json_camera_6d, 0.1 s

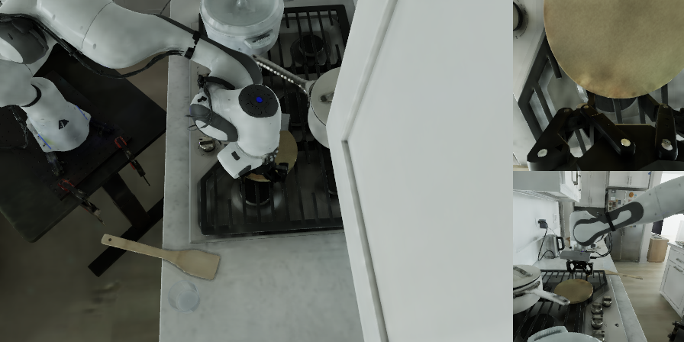R 4 26 1030, 0 43 90, 99 14 -7, 68. Camera 983, -1 -46 -89
{"arm": {"position": [0.004, 0.026, 1.030], "rotation": [0.154, -0.891, 0.427, 0.988, 0.138, -0.069], "gripper": 0.068}}

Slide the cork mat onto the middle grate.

{"arm": {"position": [0.010, -0.027, 1.058], "rotation": [0.147, -0.882, 0.448, 0.989, 0.126, -0.076], "gripper": 0.068}}
